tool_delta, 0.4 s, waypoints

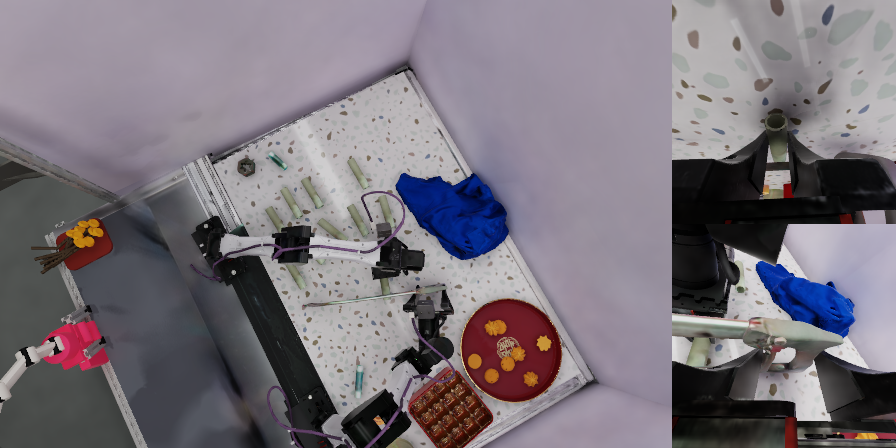R 273 1328 26, 4 16 99, 93 -38 2, 71. L 147 1414 73, 1 100 1, 99 -1 15, 25. Camera 1434, 0 99 16, 100 0 0

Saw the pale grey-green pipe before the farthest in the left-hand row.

R474543513499501500459 L496499504498499501475
